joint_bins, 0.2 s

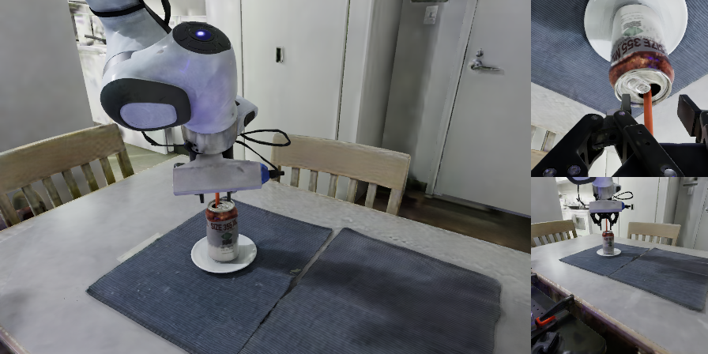R joints 1 11 6 -135 57 163 -88, 572 66 148, 34 30 -89, -65 76 1, 45. Camera 107 -361 487, 75 50 -43, 55 -83 0

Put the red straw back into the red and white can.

128 110 123 120 110 119 144 135
